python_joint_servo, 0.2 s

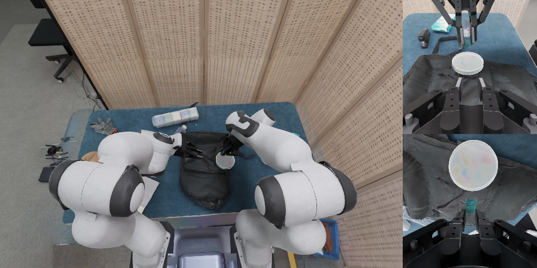R joints -6 -9 12 -151 46 129 5, 385 -113 172, -9 52 -85, -98 -21 -2, 16. L joints -32 -6 17 -155 -81 132 96, 371 15 167, 4 -79 -61, -100 -5 0, 25. Camera -96 2 1160, 51 0 -86, 0 -100 0
right.servo_j([-0.107, -0.163, 0.217, -2.632, 0.795, 2.251, 0.088])
right.gripper.move(0.016)
left.servo_j([-0.555, -0.099, 0.302, -2.710, -1.420, 2.303, 1.672])
left.gripper.move(0.025)

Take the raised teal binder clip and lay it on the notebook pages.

right.servo_j([-0.082, -0.190, 0.236, -2.652, 0.852, 2.274, 0.127])
right.gripper.move(0.006)
left.servo_j([-0.573, -0.056, 0.290, -2.679, -1.476, 2.282, 1.695])
